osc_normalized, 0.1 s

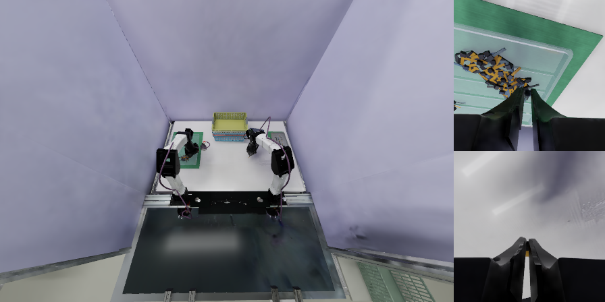R 340 -181 72, 19 -11 -98, -48 -88 1, 6. L 329 298 67, 2 -11 -99, -96 -28 1, 7. Camera -169 17 954, 52 -1 -85, -1 -100 1

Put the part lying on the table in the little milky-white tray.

[0.029, -0.086, 0.006, -0.003, -0.010, 0.029, 0.96, -0.004, -0.078, -0.001, -0.002, -0.005, 0.032, 0.97]
